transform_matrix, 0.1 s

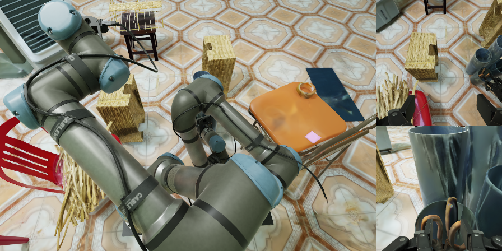R 537 -48 244, 84 25 -48, 30 -96 1, 43. L 377 278 801, 51 1 -86, 1 -100 -1, 88. Camera -189 47 1292, 55 -4 -83, -7 -100 0
right matrix: 0.452 0.295 0.841 0.537 0.151 -0.955 0.254 -0.048 0.879 0.012 -0.477 0.244; gripper: 0.043
left matrix: 0.860 0.008 0.510 0.377 0.002 -1.000 0.014 0.278 0.510 -0.011 -0.860 0.801; gripper: 0.088

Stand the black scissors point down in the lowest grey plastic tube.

right matrix: 0.452 0.296 0.841 0.519 0.150 -0.955 0.255 -0.051 0.879 0.011 -0.476 0.276; gripper: 0.082
